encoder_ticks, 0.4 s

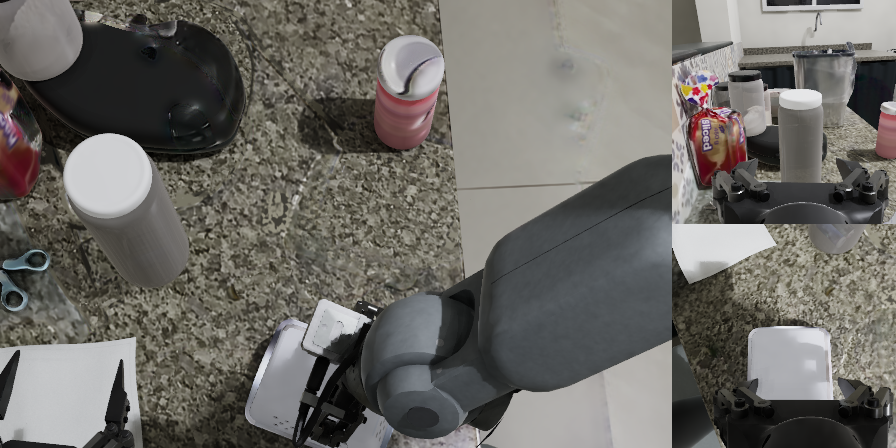R joints 36 69 -110 120 110 -21 32, 298 -6 64, 14 23 -96, 92 -40 4, 89. L joints 125 -76 -37 -135 -9 -2 1, 295 217 210, 95 -14 -28, -14 -99 -1, 89. Camera 113 -1 1072, 32 -2 -95, -5 -100 0
2454,2835,795,3419,3298,1813,2416,89,3470,1186,1625,510,1946,2023,2063,89

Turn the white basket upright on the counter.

2460,2827,780,3397,3292,1810,2363,89,3470,1186,1625,510,1946,2023,2063,89
